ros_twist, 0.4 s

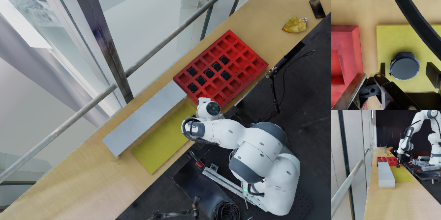R 475 -24 31, 14 1 -99, -2 100 0, 65. Camera 341 362 1466, 20 -19 -96, -67 -74 1

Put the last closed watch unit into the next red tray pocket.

twist: {linear: {x: -0.001, y: 0.001, z: -0.001}, angular: {x: 0.00, y: 0.00, z: 0.00}}
gripper: {position: 0.064}
